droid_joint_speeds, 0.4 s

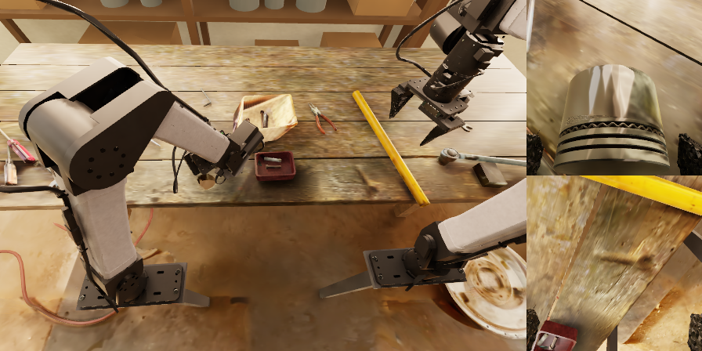R joints -3 92 85 -85 -4 63, 270 -310 177, -4 7 -100, -92 -40 1, 93. L joints -41 114 52 -13 -59 -73, 351 195 23, 67 55 -51, 64 -77 1, 84. Camera -70 56 560, 51 -6 -86, -7 -100 3

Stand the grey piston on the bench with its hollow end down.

[0.00, 0.00, 0.00, 0.00, 0.00, 0.00, 0.00, -0.08, 0.02, 0.03, -0.10, -0.02, -0.14, 0.15]
